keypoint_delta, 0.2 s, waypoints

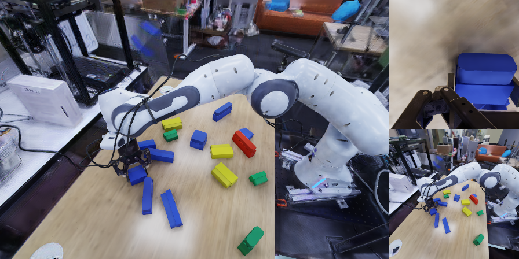R -190 675 386, 19 92 -35, 87 0 48, 66. Camera 693, 4 72 69, 100 -5 0

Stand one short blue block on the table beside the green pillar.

R502497501495499497503500501
